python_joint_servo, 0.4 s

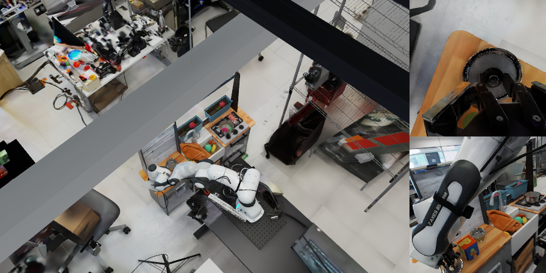R joints 30 79 2 -57 -5 137 97, 624 391 176, 1 0 -100, 89 46 1, 35. Camera -612 942 3153, 39 -34 -86, -64 -76 1
arm.servo_j([0.532, 1.383, 0.038, -1.003, -0.084, 2.398, 1.690])
arm.gripper.move(0.035)

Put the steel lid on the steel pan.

arm.servo_j([0.529, 1.377, 0.040, -1.006, -0.082, 2.390, 1.680])
arm.gripper.move(0.000)
